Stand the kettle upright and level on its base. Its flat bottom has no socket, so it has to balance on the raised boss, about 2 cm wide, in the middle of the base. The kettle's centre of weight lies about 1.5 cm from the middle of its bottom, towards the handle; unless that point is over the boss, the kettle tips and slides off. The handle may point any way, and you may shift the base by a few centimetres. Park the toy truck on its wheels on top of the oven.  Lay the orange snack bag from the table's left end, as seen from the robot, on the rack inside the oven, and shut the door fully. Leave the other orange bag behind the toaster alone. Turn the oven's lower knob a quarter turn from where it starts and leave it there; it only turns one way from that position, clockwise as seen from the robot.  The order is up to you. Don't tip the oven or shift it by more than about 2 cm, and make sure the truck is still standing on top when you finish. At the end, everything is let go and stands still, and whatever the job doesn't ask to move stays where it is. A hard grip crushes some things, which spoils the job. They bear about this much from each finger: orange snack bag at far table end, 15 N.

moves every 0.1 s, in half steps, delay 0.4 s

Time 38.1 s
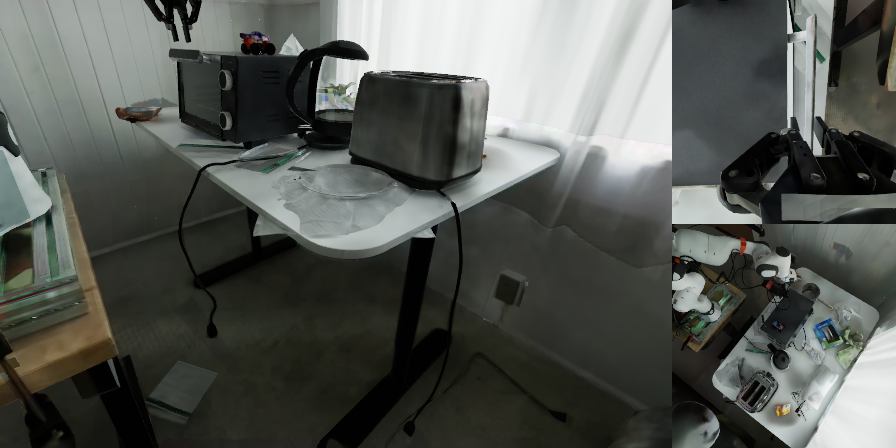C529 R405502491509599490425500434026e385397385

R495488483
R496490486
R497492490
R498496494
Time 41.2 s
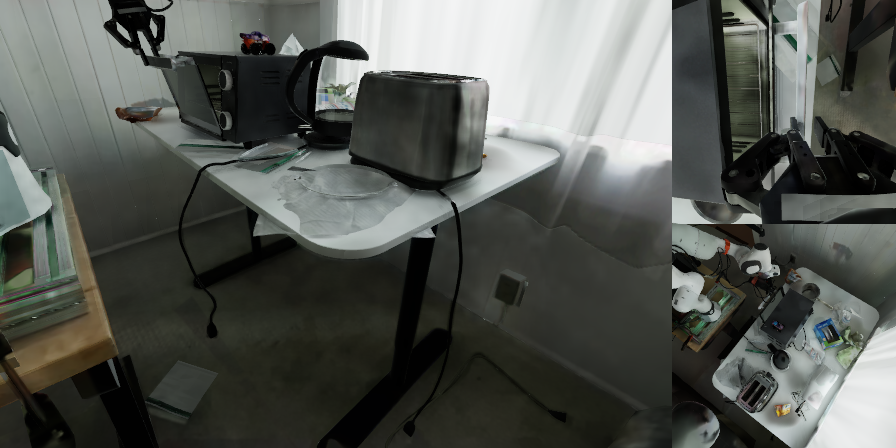C529 R388516475526596501428521434026e372394371

R467540471529502469500
R476530482526502474500
R474542482526500474500
R476546488530500473500
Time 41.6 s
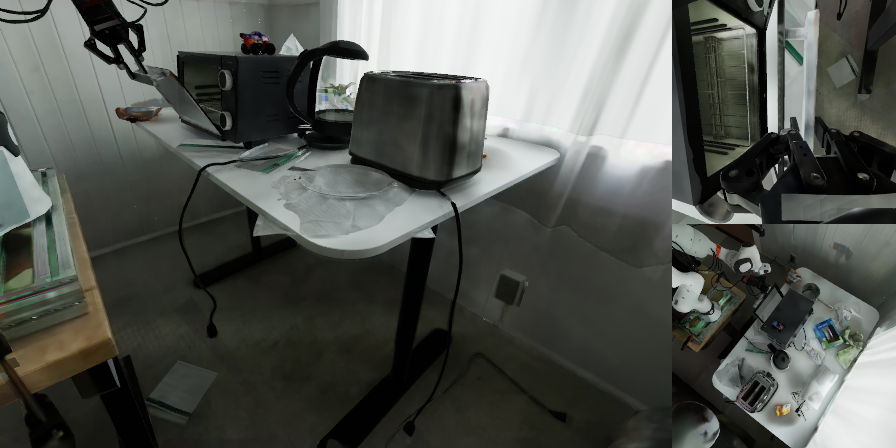C529 R382523467540591511432537437026e366394366

R481536499527500478500
R475550499528500480500
R474556503528500480500
R474548511523502486500
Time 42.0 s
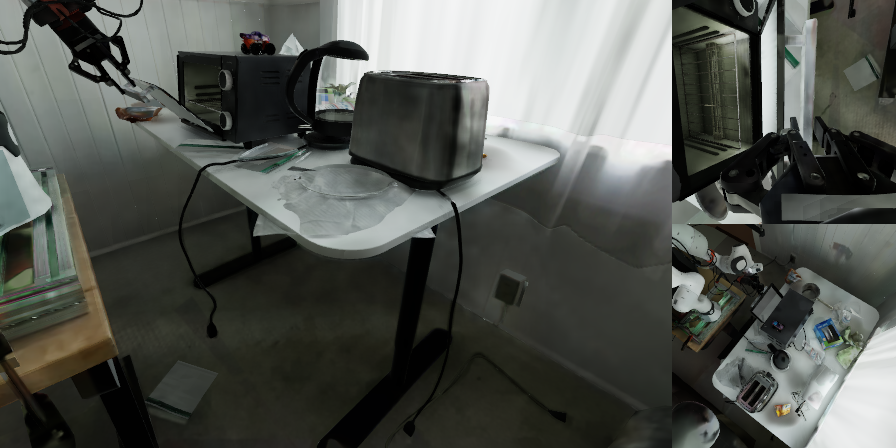C529 R378529462552583520438552442026e363394367

R466552520523502492500
R465548530522504496500
R464546535522504498500
R459546534519504501500
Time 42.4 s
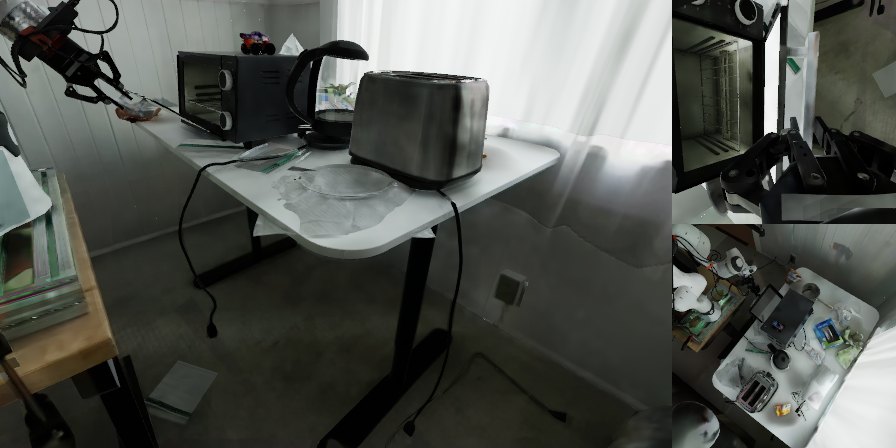C529 R378537457564571530449568447026e367396375

R464532537515502502500
R469524539515502500500
R474516542516500500500
R477512544518500497500
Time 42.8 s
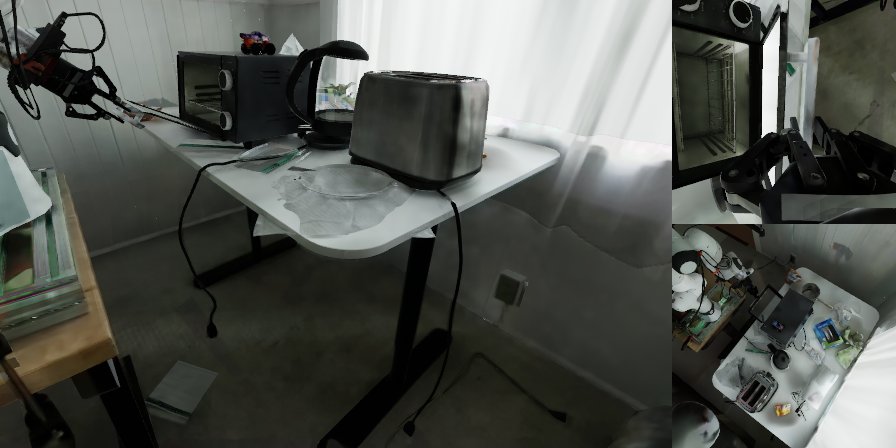C529 R376544455568565534453574452026e381399391

R478512543518500497500
R478512543518500497500
R478514543518500497500
R480510543515500500500
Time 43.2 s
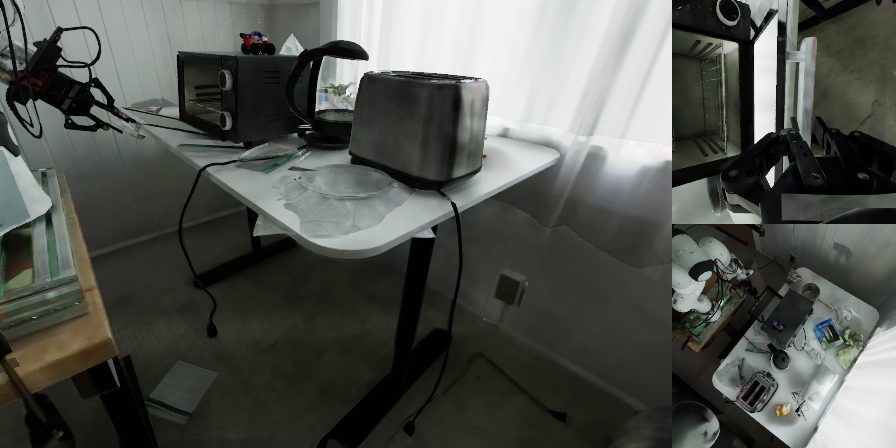C529 R375548454569563535454576454026e386405402

R480504543513500501500
R482498542513500503500
R482496540513500503500
R483496538511500503500
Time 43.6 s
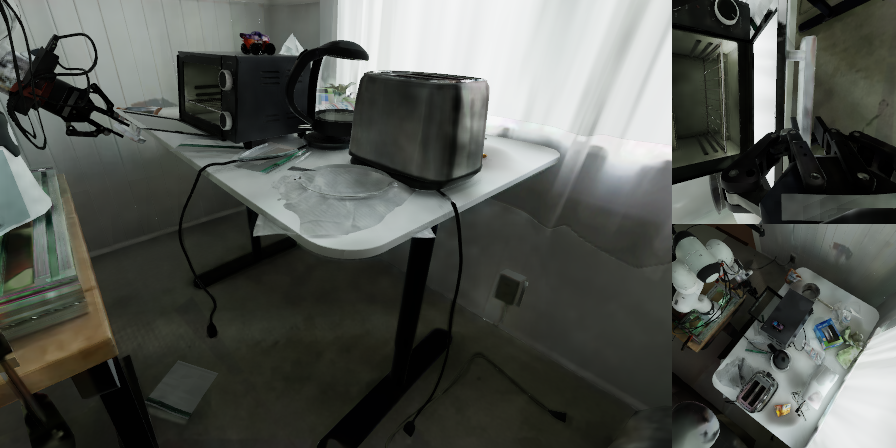C529 R375551454571560537457579456026e387408407

R483496538511500503500
R486496533509500502500
R492496525506500500500
R496496516
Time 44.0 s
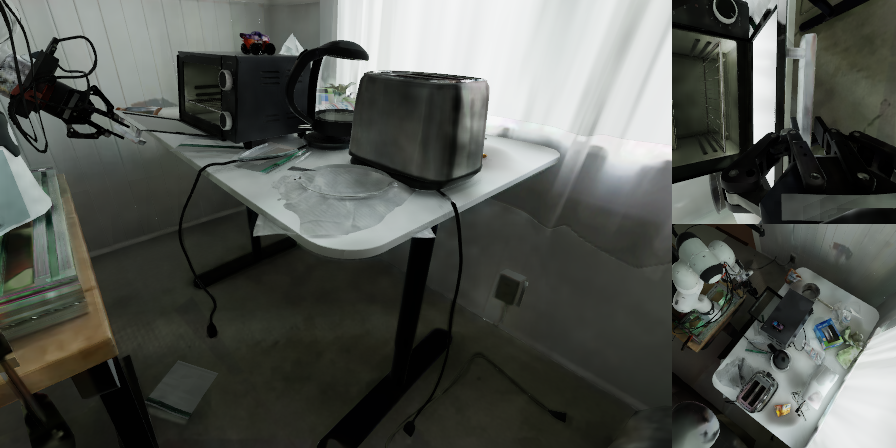C529 R374551455571560537456579457026e387410409

R500496508
R503496503
R504496501
R504496499
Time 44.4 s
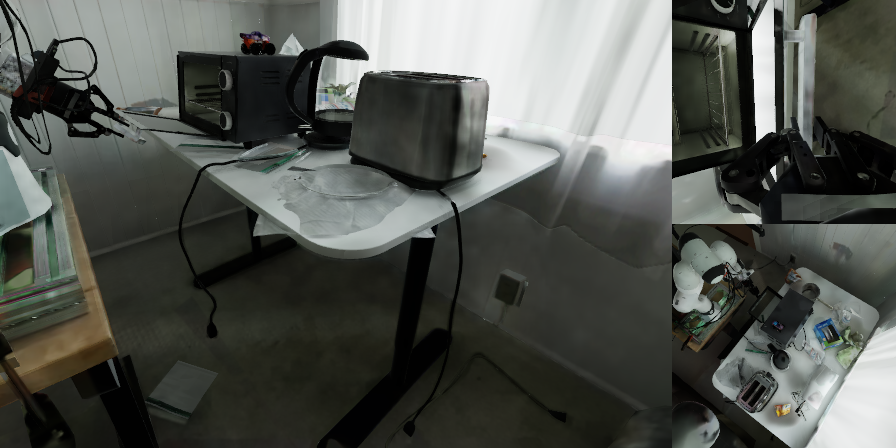C529 R372551459571559539455580460026e387411410

R485478490
R468458480
R452440476502498499500
R444426476503496497500
R450424505509486494500
R458432528512480491500
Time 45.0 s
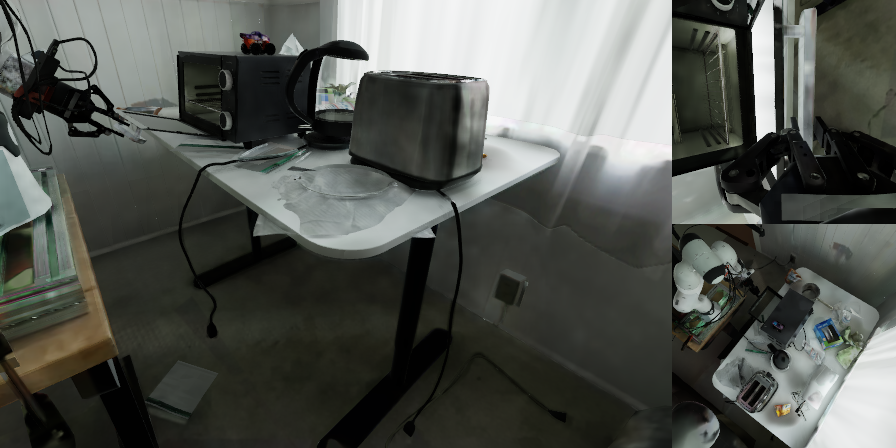C529 R371550459570559539455580460026e386410410

R471452531510480491500
R472462543510478491500
R469466554512474491500
R469472556510476491500
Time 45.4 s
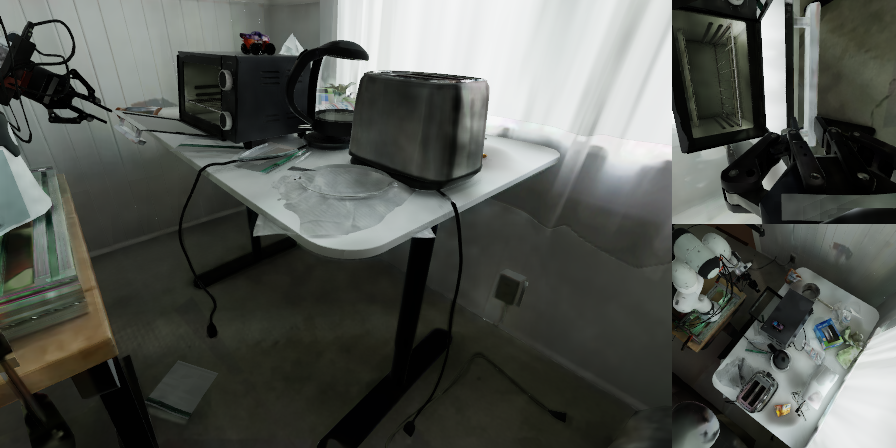C529 R362540461569555547458583464026e382406405

R465478561510478491500
R459484565508480490500
R458492559506484492500
R452506559502488493506
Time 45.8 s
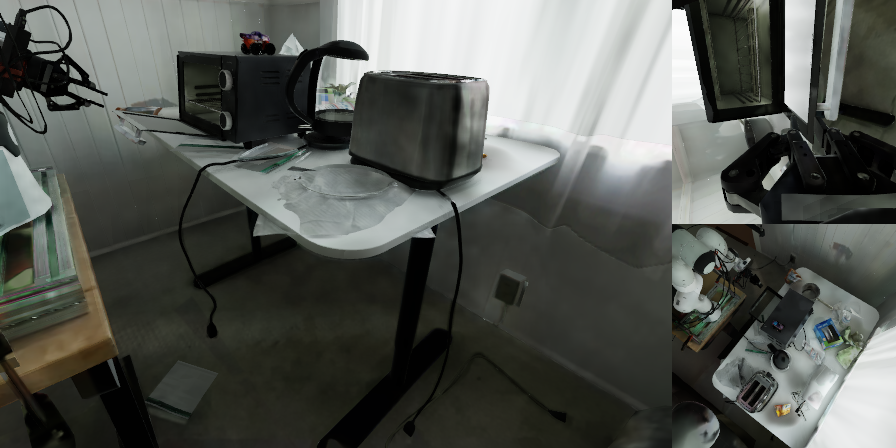C529 R358533471565547559466588468026e378405402

R446518560500492494506
R449526555498496494500
R445538556495500495506
R441546559495502495506
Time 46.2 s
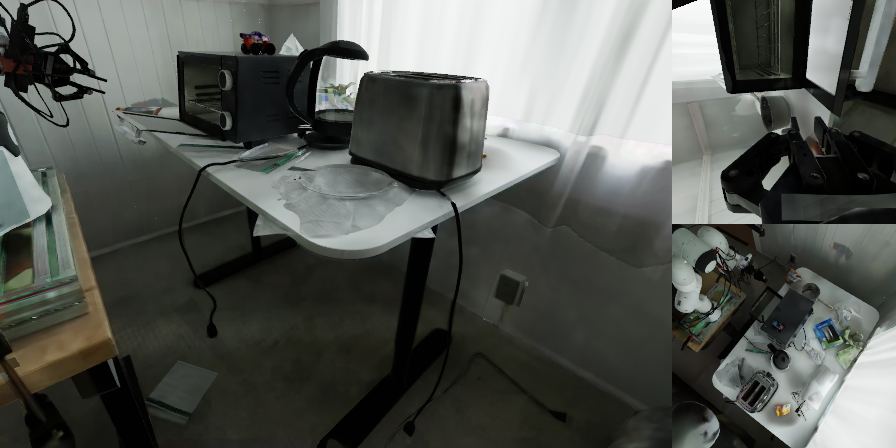C529 R352527482562537569474593474028e376406405

R443548557493504496500
R441554559492506494505
R439556560492508494505
R441556557492508494500
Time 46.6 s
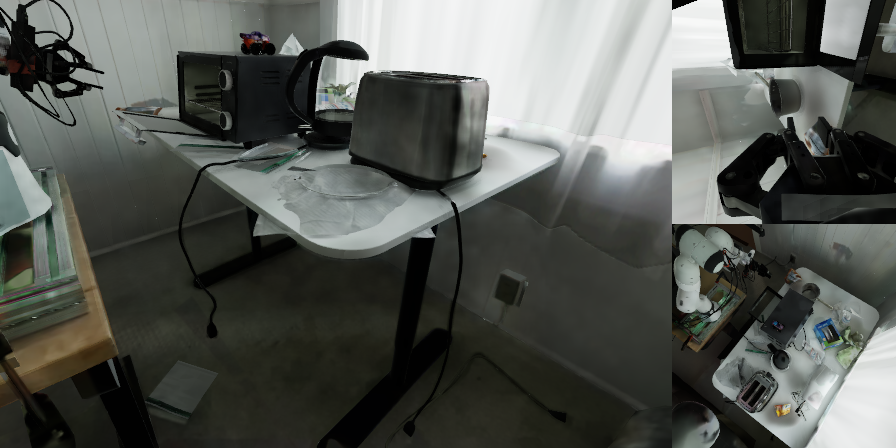C529 R345526492561531572477595479038e374412412

R439558560493508496506
R439558560493508496506
R445556556492508494500
R458552538490506494500
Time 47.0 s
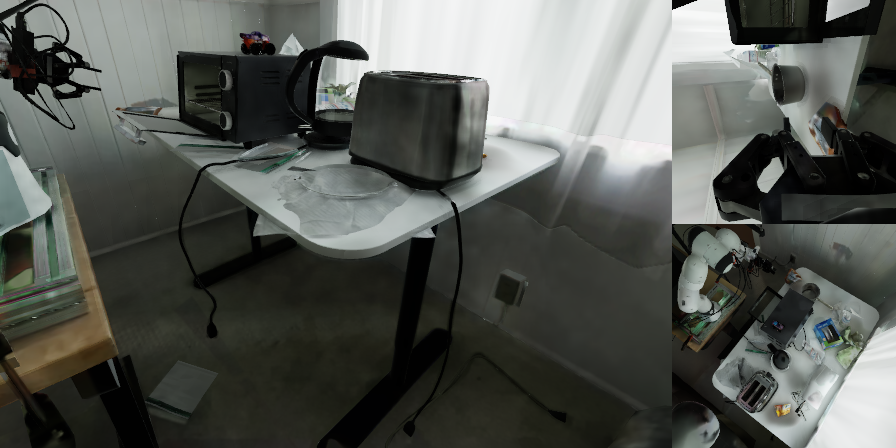C529 R337527503564527572479596482043e369421421

R465552530491506496506
R469548525491504496506
R473546524491504496500
R476544519491504496500
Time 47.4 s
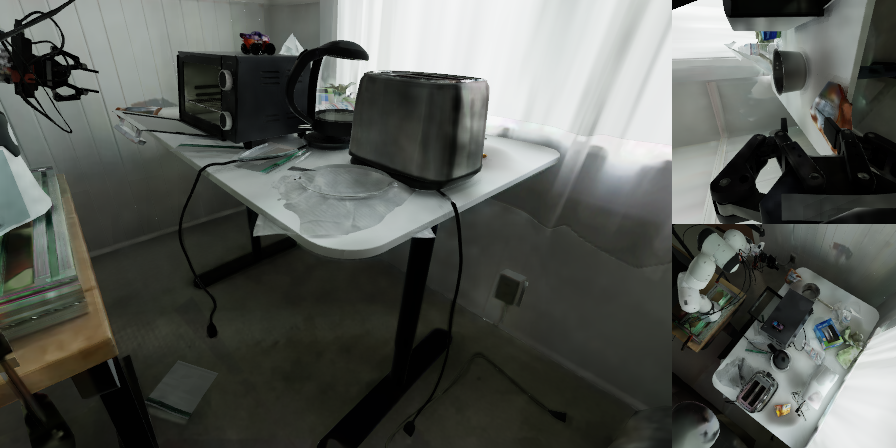C529 R329529512567524570480597485049e363430427

R479544514491504496500
R482542511491502496500
R484542509491502496500
R485542506489502497500
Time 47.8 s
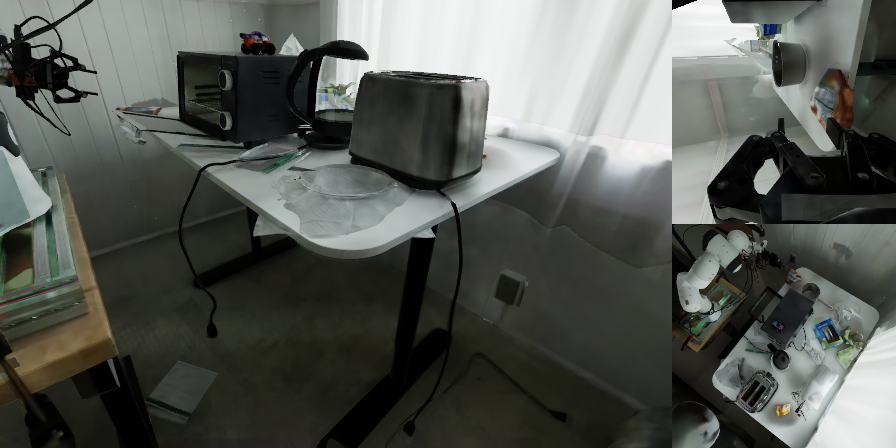C529 R325531517568523569481597486055e359436429

R485542506489502497500
R488540503489502497500
R491540498489500497500
R494540493489500497500
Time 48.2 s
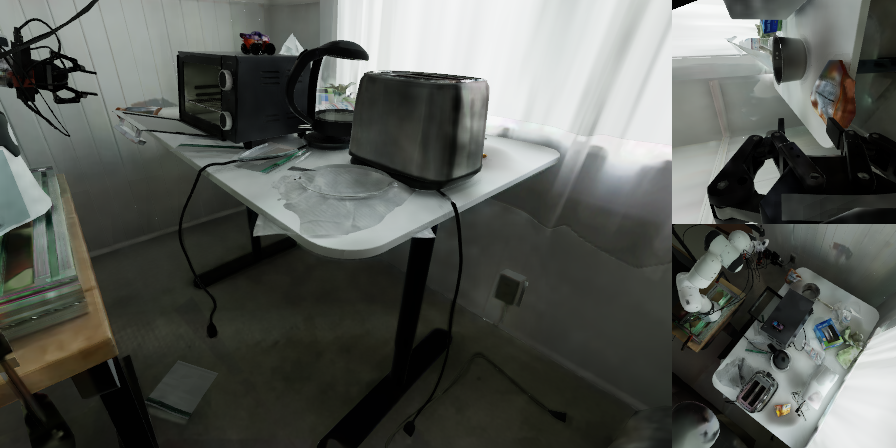C529 R323531520569522569481597487055e356439430

R497540490489500497500
R499538490489500497500
R499536490489500497500
R499532490491500498500
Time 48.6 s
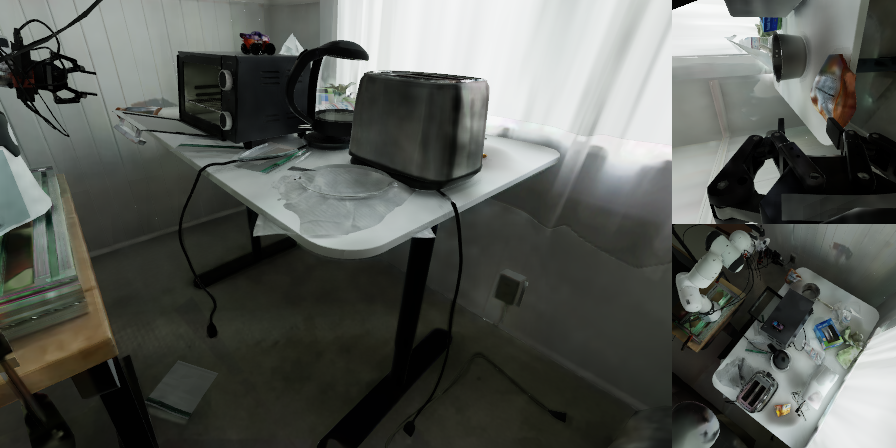C529 R321532522570522568482597488055e355441431

R498524494494500500500
R499512496
hold
hold
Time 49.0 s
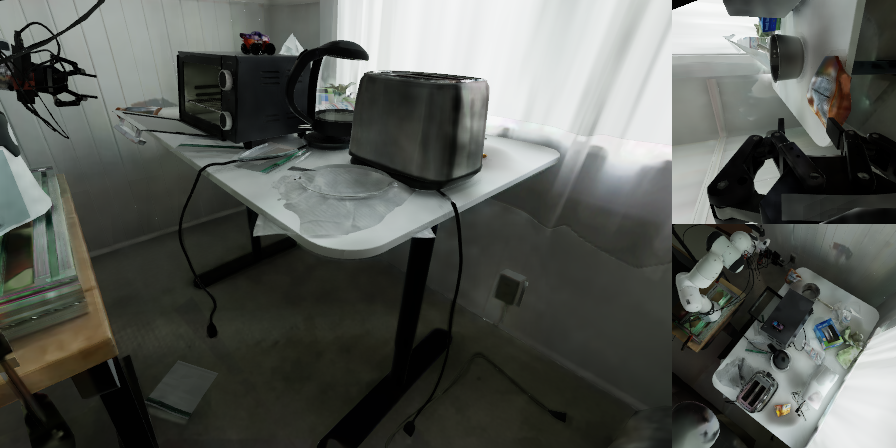C529 R321535521570523568483597485055e355442431

hold
hold
hold
hold
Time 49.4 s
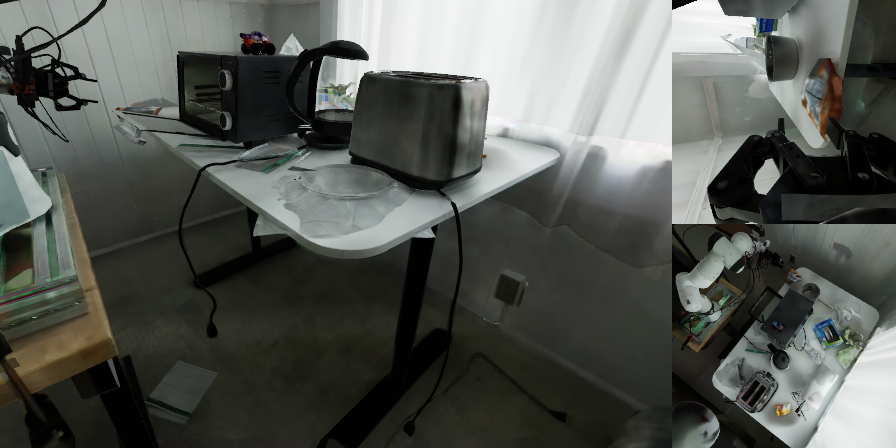C529 R321537520570524567483597483055e354444432

R500526500508500492500
R500550500516502483500
R500552500518502483500
R497560503522502482504
R497556505524502483500
R500550508524502483500
R500542508521502486500
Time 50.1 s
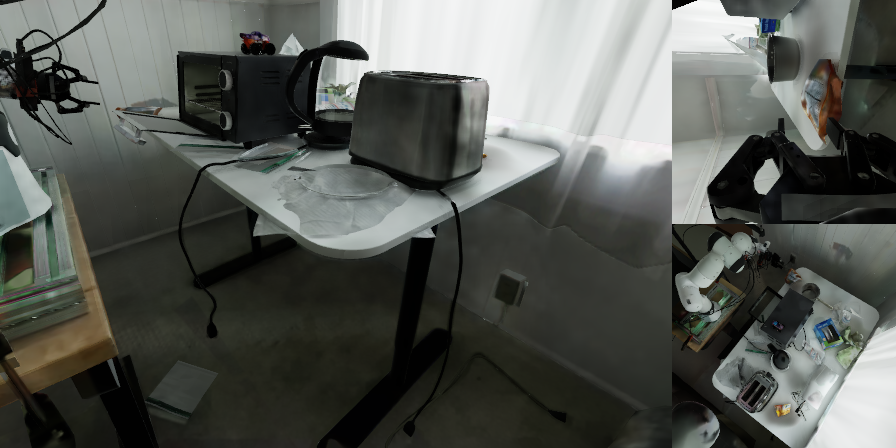C529 R322540520571518568489598486055e351447432

R503536510518502491500
R503526512514502496500
R506520513512502497500
R508518512510502499500
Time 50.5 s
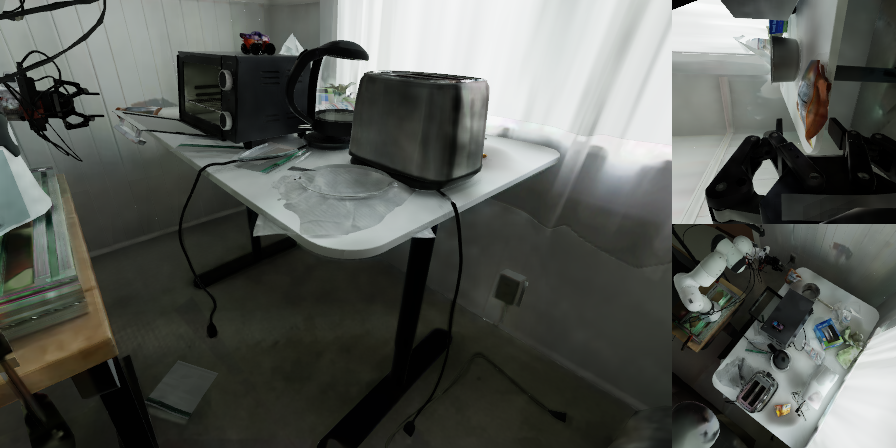C529 R322548520573507569497600493060e345457432

R509518510510500497500
R508520508510500497500
R505518505510498497500
R503514503508498500500
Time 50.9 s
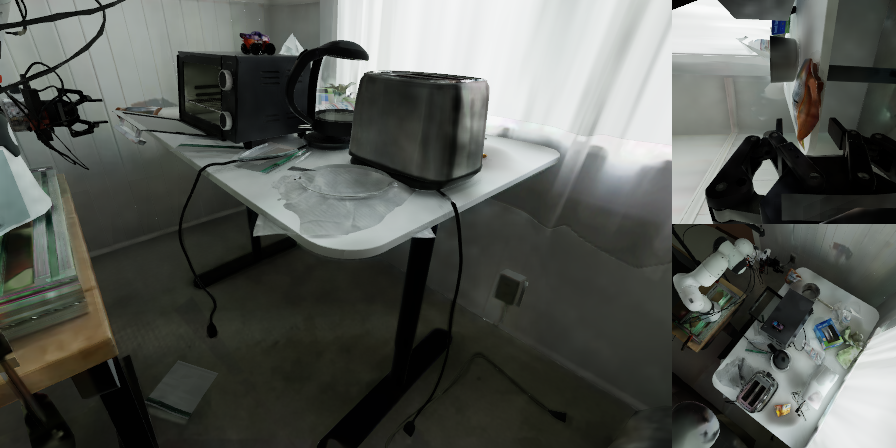C529 R323551522573504568499600496060e342462433

R501510502508498500500
R498506501508498500500
R498506501508498500500
R498506501508498500500
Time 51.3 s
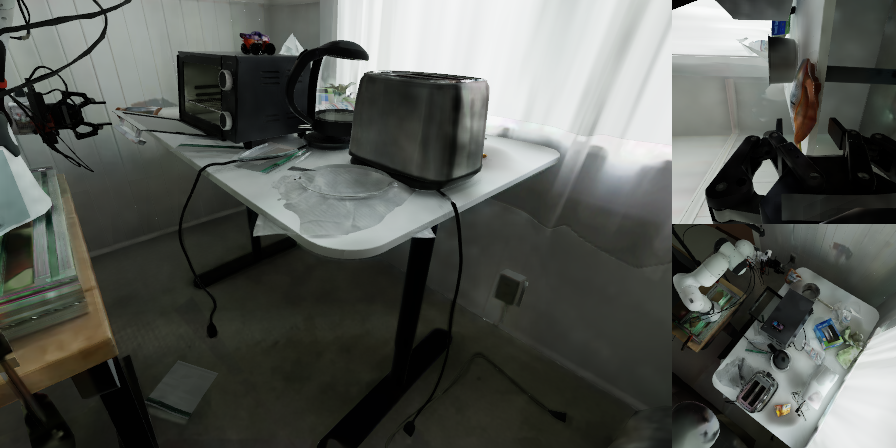C529 R324553523574502568500600496060e342464433

R501506498506500500500
R501504498
hold
hold
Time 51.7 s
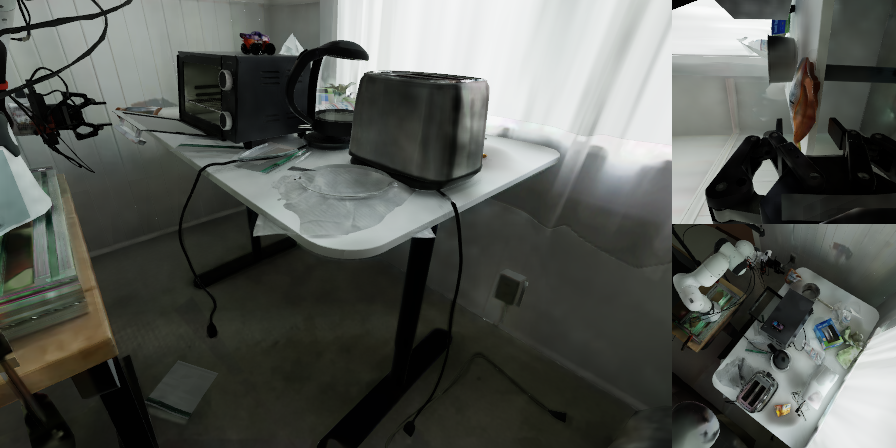C529 R324553523573501568500600498060e342465433

hold
hold
hold
hold
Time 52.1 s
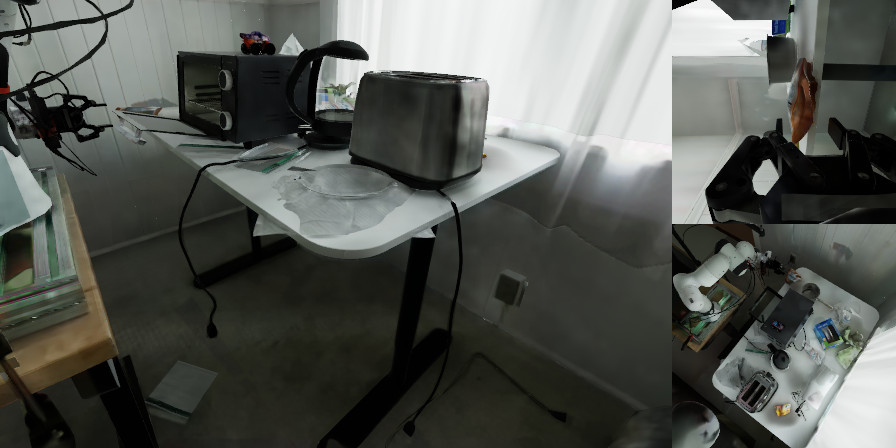C529 R324554523573500568500600500060e342466433

hold
R516502512
R530502525
R543504536
R547506543
R540508541
R533508537
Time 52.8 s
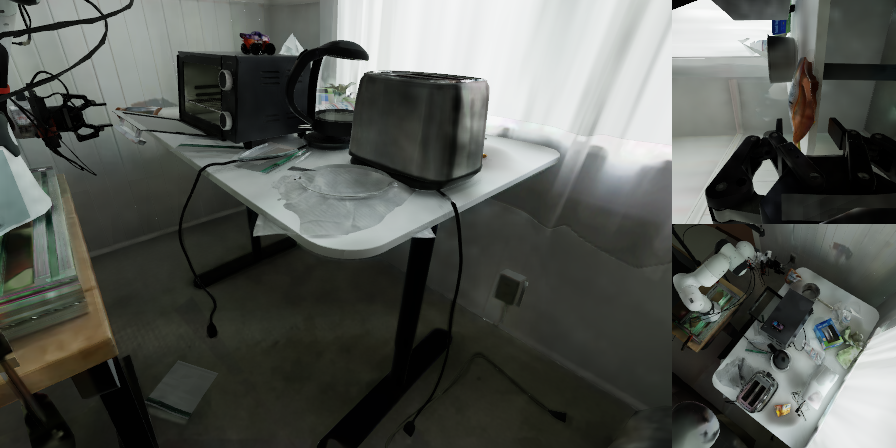C529 R325554524574499567500600501060e343467433

R523506531
R517506526496496499500
R514504523496496499500
R514502521496496499495
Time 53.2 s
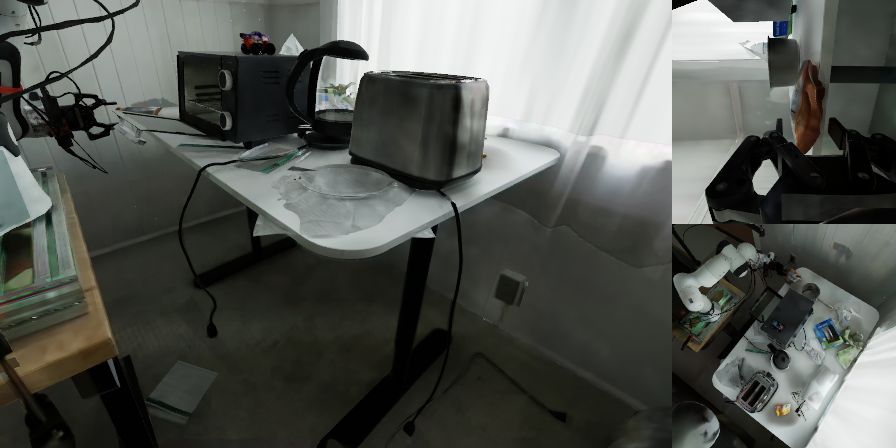C529 R331554528575499567500600502060e345467434

R514502521494496502495
R510498520494496502487
R509494516494496502490
R506492513494496500493
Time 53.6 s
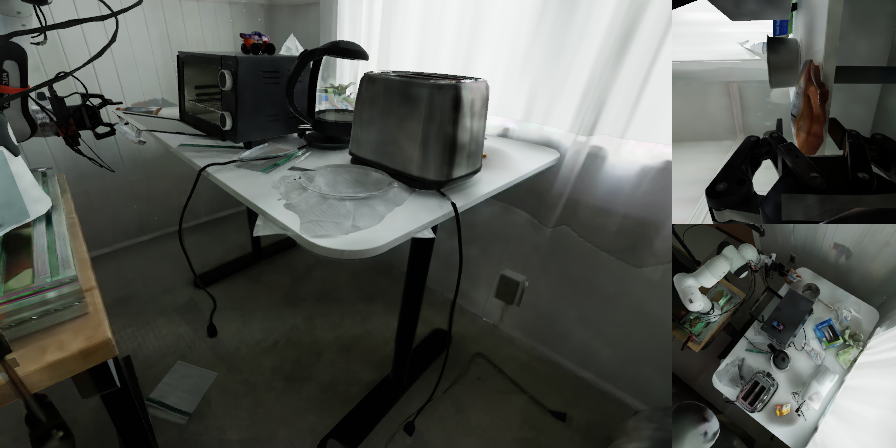C529 R333554530575498567501600502058e346467435

R503494512494496500500
R503496512494496500500
R503498510494496500500
R503498510494496500500
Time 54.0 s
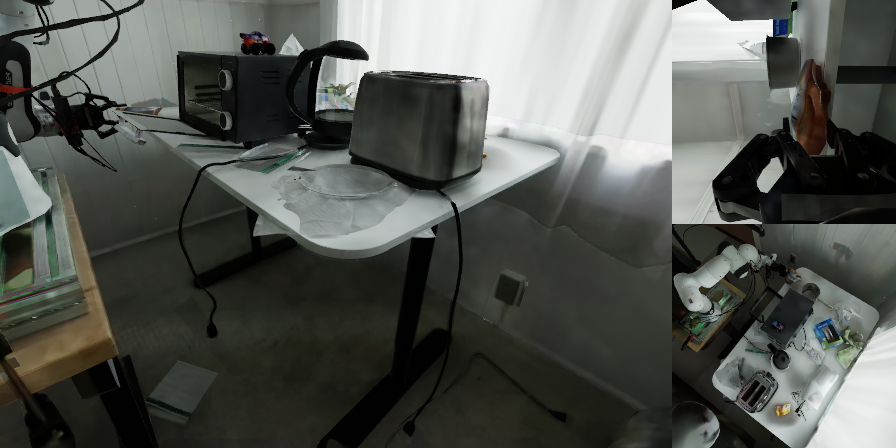C529 R334554531575498566500600502045e346467435

R503498510494496500500
R505496509494496500500
R506496507
R504498501
R503500497
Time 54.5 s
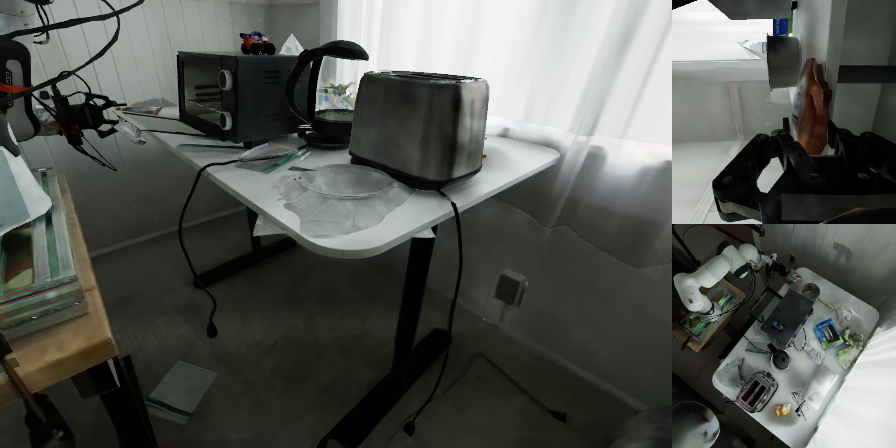C529 R334554532574499567500600502045e346466435

R500500494
R501500496
hold
hold
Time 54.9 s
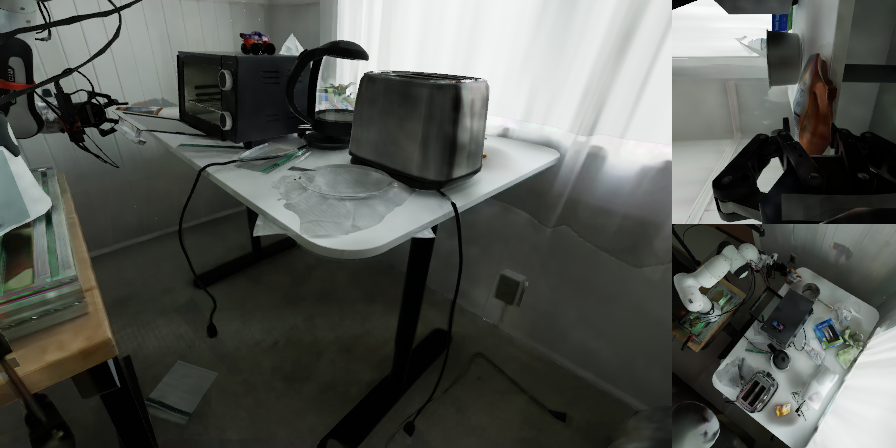C529 R334553533574500568500600500045e347465435

hold
R500500500502500501486
R500500500502500501486
R500500500502500501490
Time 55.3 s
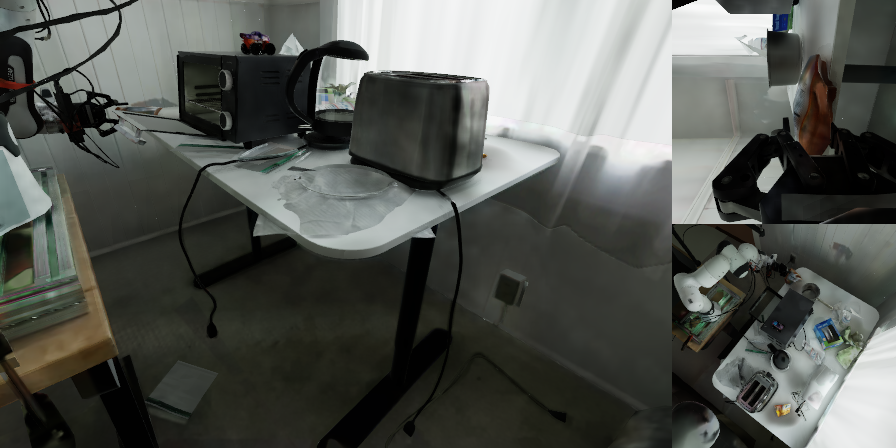C529 R334553533573500568501600499045e347465435

hold
hold
hold
hold
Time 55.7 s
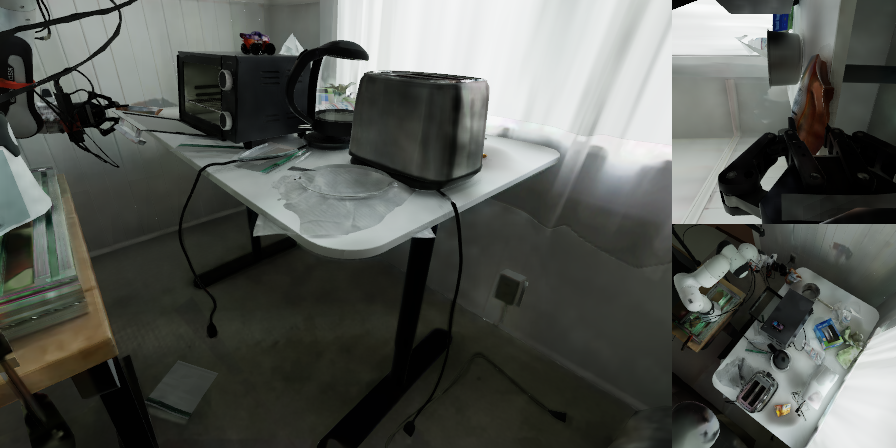C529 R334553533573500568501600499031e347465435

hold
hold
hold
hold
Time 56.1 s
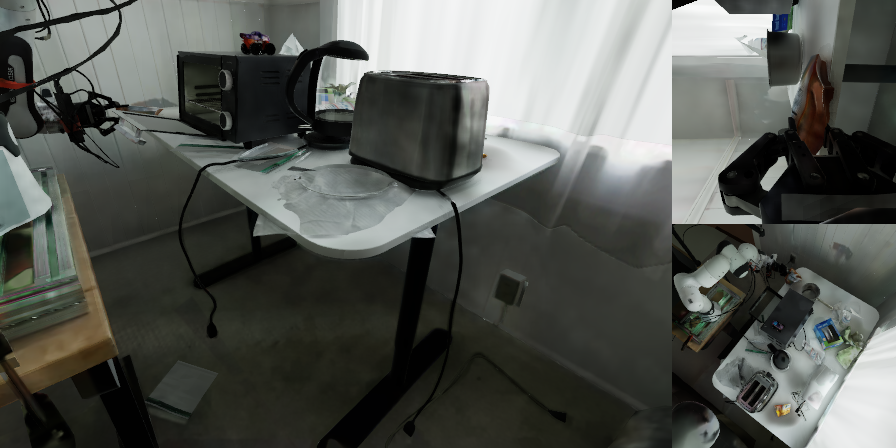C529 R334553533573500568500600500031e347464435

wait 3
R498480499
R498460499
R499440496
R500428492
R510426477
R519428464494504500500
R532436442492508502500
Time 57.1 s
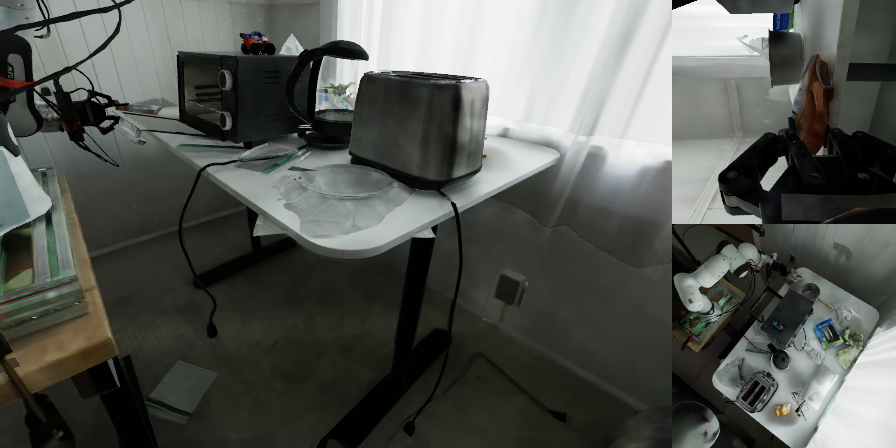C529 R334550533573499569500600501031e348462435

R542440425492508502500
R538454428493508504500
R541456423495506503500
R544454418495506503500
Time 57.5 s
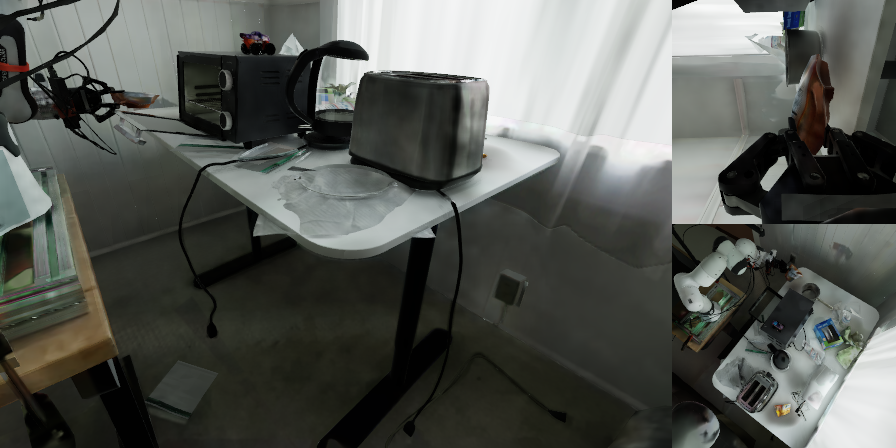C529 R335540531573499569500600501031e349453433

R541458423495506503500
R542454418495506505500
R544450416495508505500
R539452423497506505500
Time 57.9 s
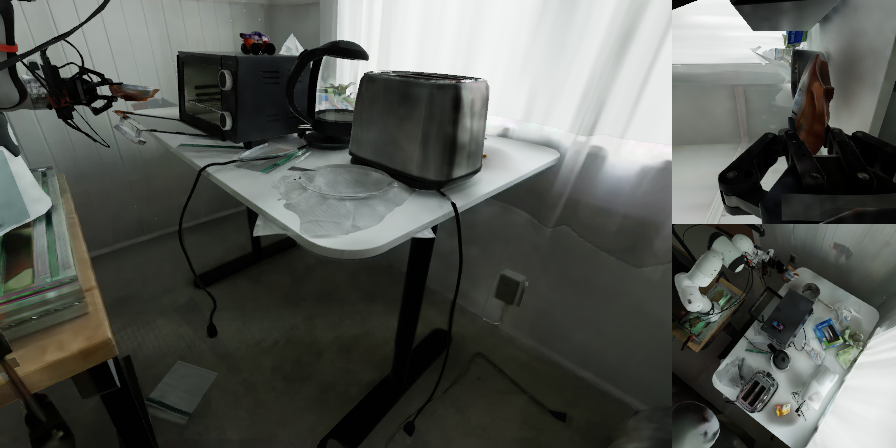C529 R340535522575502567499600499031e353443431

R541450423497506505500
R543450420497506505500
R538456428495506505500
R540460427496506507500
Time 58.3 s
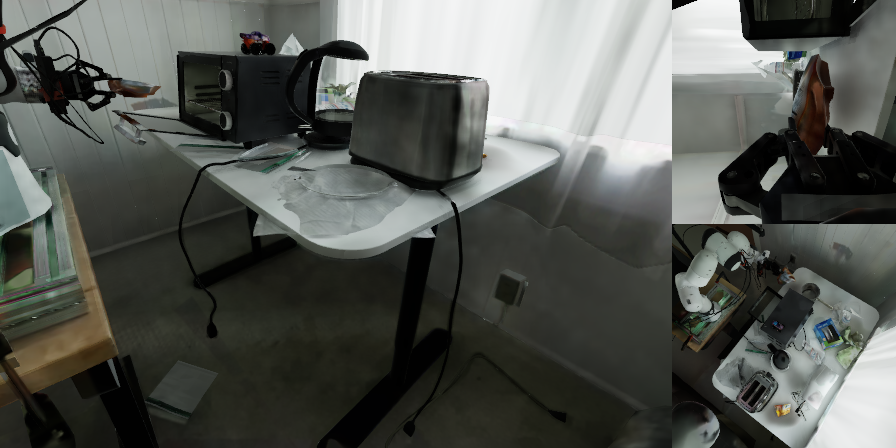C529 R347530512576505564497600497031e357433427

R544464426494506510500
R542470433494504510500
R548476431494504510500
R552478430494504510500
